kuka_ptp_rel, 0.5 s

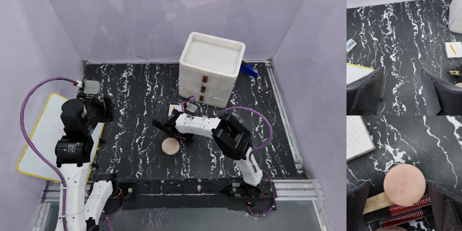R joints 58 122 88 -55 44 88, 293 -16 30, 60 -36 -71, -51 -86 0, 85. L joints 1 42 62 -39 9 3, 251 285 323, 94 -13 -31, -14 -99 0, 55. Camera -178 32 975, 50 0 -87, -1 -100 -1

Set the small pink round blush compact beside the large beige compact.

R: PTP_REL {A1 0.00, A2 -0.14, A3 -0.29, A4 0.48, A5 0.08, A6 -0.38}
R: GRIP(84.7)
L: GRIP(54.4)
